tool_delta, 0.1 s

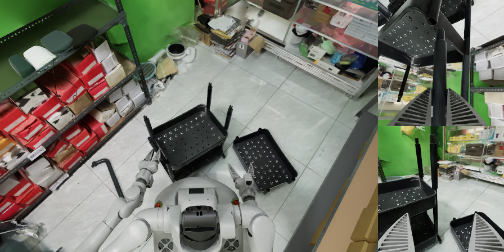R 274 1257 484, -1 38 93, 100 0 1, 119. L -224 1177 543, 17 41 90, -98 12 13, 25. Camera 1786, -2 85 52, 100 3 0

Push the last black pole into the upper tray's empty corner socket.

R500500500500500500501 L496464500507500518475
